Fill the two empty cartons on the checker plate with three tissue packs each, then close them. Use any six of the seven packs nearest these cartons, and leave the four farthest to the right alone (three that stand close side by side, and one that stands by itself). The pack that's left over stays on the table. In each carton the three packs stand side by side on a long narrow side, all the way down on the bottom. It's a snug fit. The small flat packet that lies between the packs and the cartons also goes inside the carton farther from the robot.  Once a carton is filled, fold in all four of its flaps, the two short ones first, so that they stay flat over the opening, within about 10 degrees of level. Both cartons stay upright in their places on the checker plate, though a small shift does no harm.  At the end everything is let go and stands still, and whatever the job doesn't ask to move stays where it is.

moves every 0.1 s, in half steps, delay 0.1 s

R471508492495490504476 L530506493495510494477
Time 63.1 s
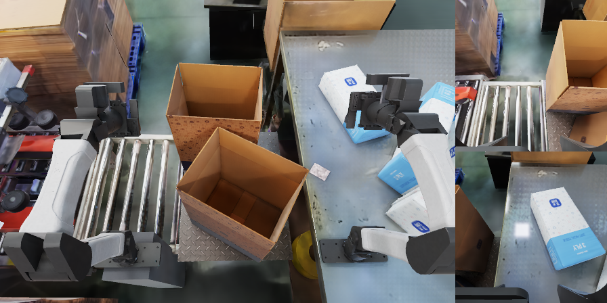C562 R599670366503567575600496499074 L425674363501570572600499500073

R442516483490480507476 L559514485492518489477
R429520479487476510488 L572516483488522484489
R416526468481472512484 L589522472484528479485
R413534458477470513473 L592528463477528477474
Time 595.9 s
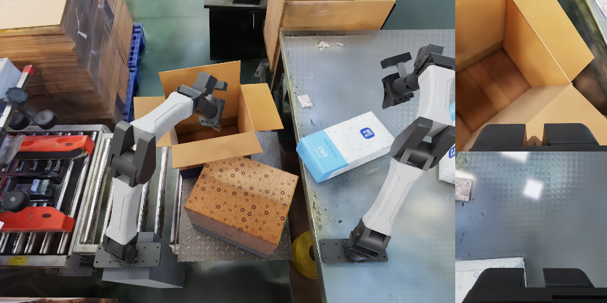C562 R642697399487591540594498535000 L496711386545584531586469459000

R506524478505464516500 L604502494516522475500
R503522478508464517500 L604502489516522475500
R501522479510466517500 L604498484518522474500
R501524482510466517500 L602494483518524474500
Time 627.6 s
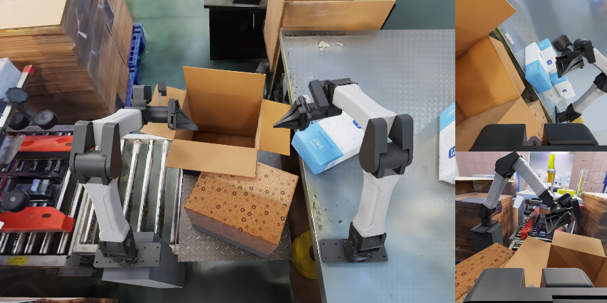C562 R538687371402509482481492598000 L473697378598517510520412456000

R435558524540482503500 L431494482473486491500
R453558531533486500500 L451494475476492491500
R452560526533486500500 L452498476479492489500
R452562529534486502500 L453502478482492489500
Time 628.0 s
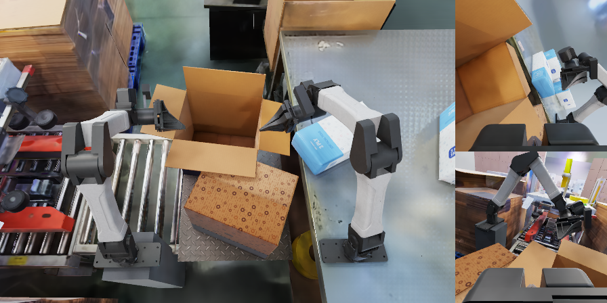C562 R527689369404508472471480594000 L462699381596518520524410465000

R455568524533488500500 L456508478484492489500
R456574521529488498500 L457512483486492488500
R474576525524494495500 L477514480489498488500
R493580530517498492500 L496514478489504488500
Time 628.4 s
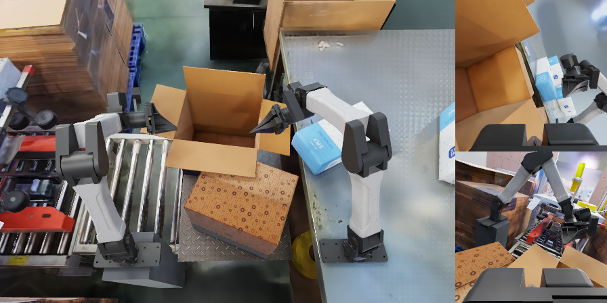C562 R519692367407508465465473589000 L454701381595518526526408469000

R505582534514500489500 L506516478489508488500
R510586533510502487500 L507522480487508490500
R515582529509502486500 L504524482488504491500
R519574528510502483500 L499518486488502494500
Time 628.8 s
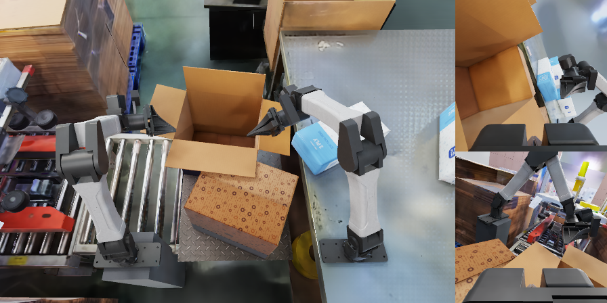C562 R519696368407509465464473589000 L454704380595518525525408470000

R523576527508504481500 L496514488491500494500
R528578527506504478500 L493516490490498497500
R534580525503504475500 L486520495490496500500
R538584524502506473500 L480522497490494500500
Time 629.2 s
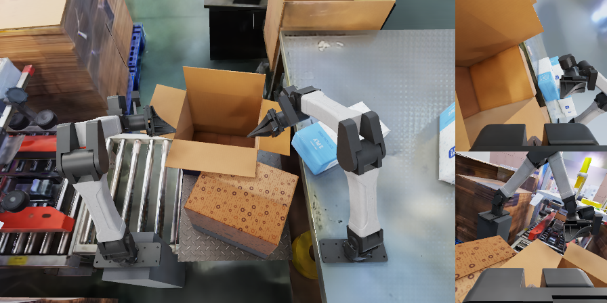C562 R519698368407512465463473589000 L454705381595518526525408470000

R544584525499506473500 L476522501491492502500
R547584525497506472500 L475520504492492503500
R550578520496506475500 L474514502494494502500
R549572518499504478500 L476510498493496500500
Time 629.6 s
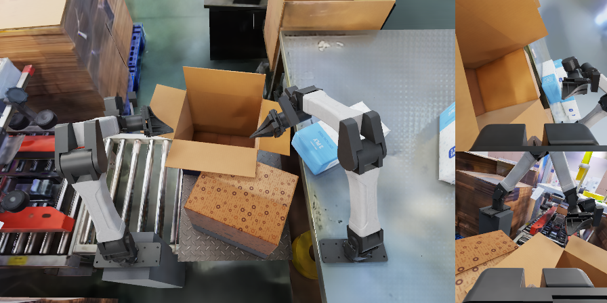C562 R522700369407516466463477590000 L451706382594519529528409470000

R544564519504502482500 L475506497490498497500
R542560519505502484500 L477504493488498497500
R540558520506500485500 L478504491488500497500
R540556520506500485500 L480504487486500495500
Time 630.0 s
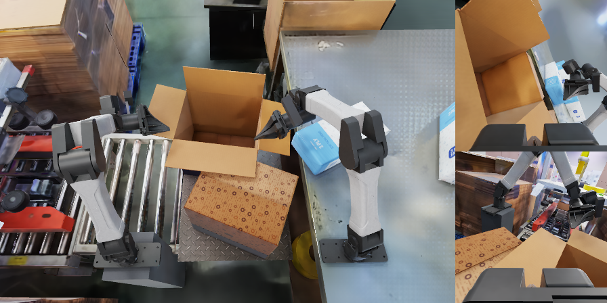C562 R526702368407518467464480591000 L448706384593520531531410468000

R539556521506500485500 L485504486486500495500
R534556519508500487500 L491504484485500494500
R529554521508500487500 L495504484485500494500
R524554522508500487500 L498502487485500494500
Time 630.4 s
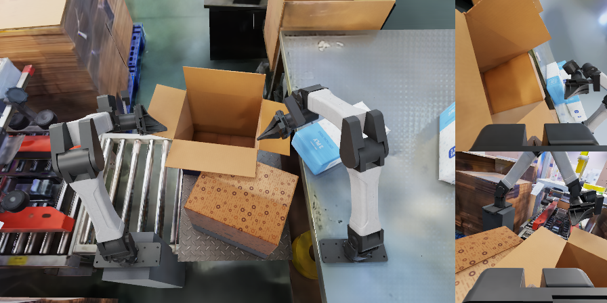C562 R528701368407518467464481591000 L446707384592521532531411468000

R524556522508500487500 L498502487487500492500
R524556522508500487500 L497502490487500492500
R524556522508500487500 L497500490488500494500
R520548520509500488500 L498498491491502494500
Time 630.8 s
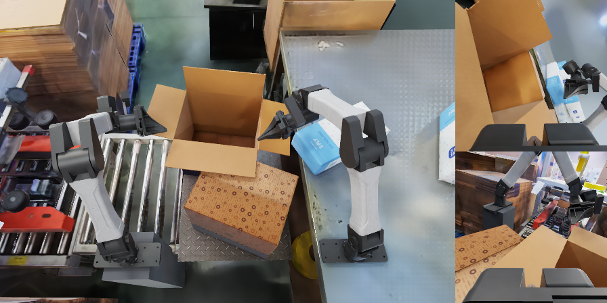C562 R529704369408520467464482591000 L445708383592522531531409472000

R512534516510498493500 L502494493496502495500
R504516512509498496500 L502494496
R499504508507498500500 L503496498
R496500505 L503496498
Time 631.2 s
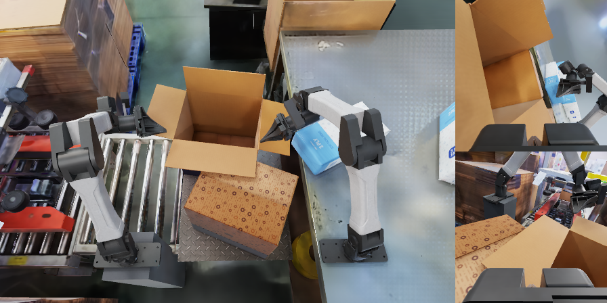C562 R531709370409525467462482591000 L445707382593521530529408474000

R497498502
hold
hold
hold
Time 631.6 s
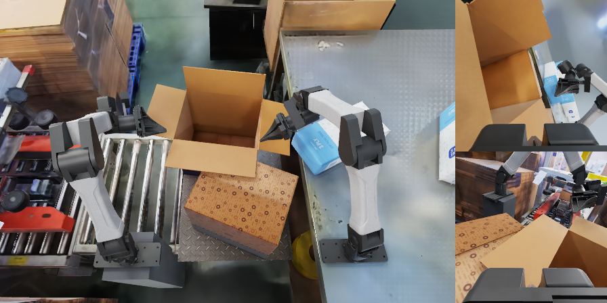C562 R531708371409525468462480590000 L445707382593520530529408473000

R501470502
R505440506498502501500
R506438505
R529450515494510499500
R551462527490518497500
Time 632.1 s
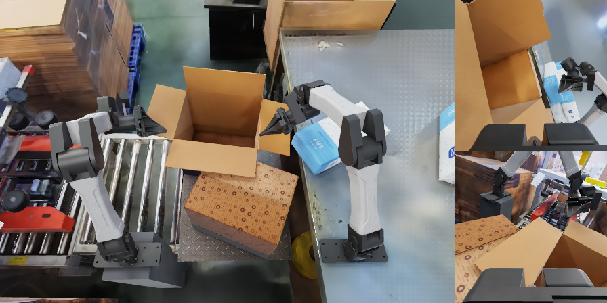C562 R531703374408525469463476590000 L445707382593520530529408473000

R564462542490522497500
R570462550492524496500
R571466547492522496500
R566478538486520495500
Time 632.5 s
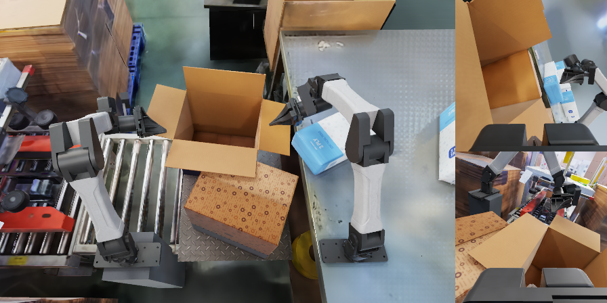C562 R542698384405526481474472593000 L445707382593520530529408473000

R568488534484522495500
R571498531481522494500
R572500528481522494500
R576498530485522496500 L526504505505506506500
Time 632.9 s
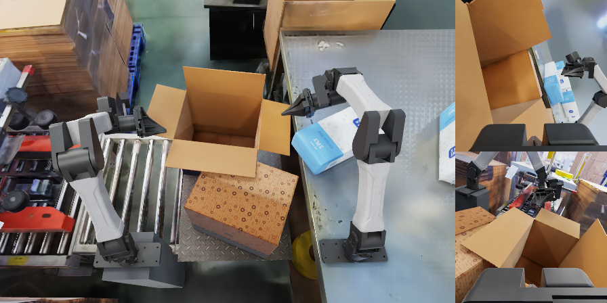C562 R552696391404526491483473595000 L445707382593520530529408473000

R578498526483522498500 L552508513511512512500
R577498525483522498500 L569512518518516517500
R578500524483522498500 L584516522522520519500
R579500518482522499500 L585516529524518522500
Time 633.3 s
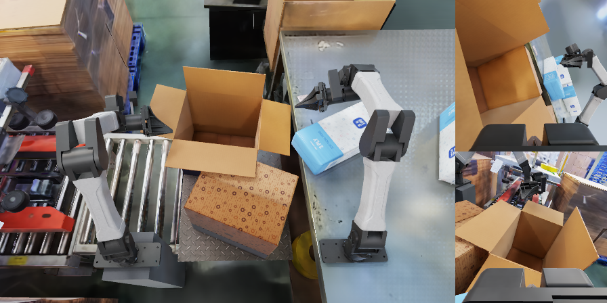C562 R566695400404527504496472596000 L455708382595522523529410466000

R576500515482522499500 L575516536530514523500
R578502514482522499500 L575518539530512523500
R581502511482522499500 L577522535530512520500
R578502511483522500500 L577522535530512520500
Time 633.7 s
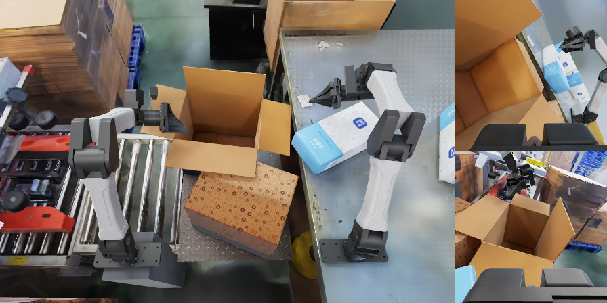C562 R577695404405528513505473596000 L467708383595526516530416454000

R582504506483522500500 L581520531530512517500
R582506503481522502500 L583518530530510517500
R581506504483522500500 L582516528532510516500
R582508498481522502500 L583512527532508513500
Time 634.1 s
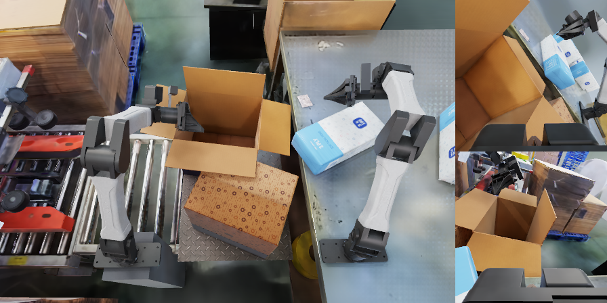C562 R593695408408529525518473595000 L482709383595530510530425441000

R582508496481522502500 L585510526534508512500
R581508494482522503500 L584508524533508510500
R581512491482522503500 L585506523532508509500
R583514487481522504500 L587504519532508509500
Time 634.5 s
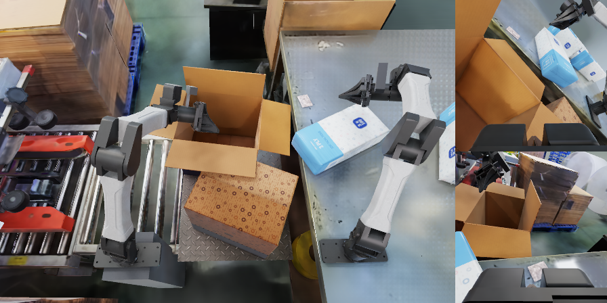C562 R606696409411530534527475593000 L495709383595532506527433431000

R582514488482522503500 L584504519530506507500
R581516484481522504500 L585504513531506504500
R579518478479522506500 L587502512532506503500
R577518479482520506500 L586502510530504503500
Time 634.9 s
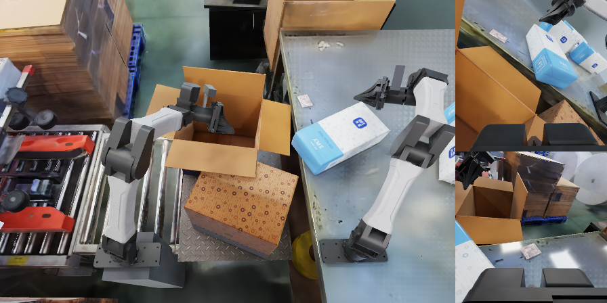C562 R622698409416531544539477589000 L510708380595532503522442421000

R578522474480520507500 L589498508531504501500
R576526468479522509500 L588494504530504500500
R571528464477520510500 L585494503529504498500
R564536462477518510500 L587494499529504498500
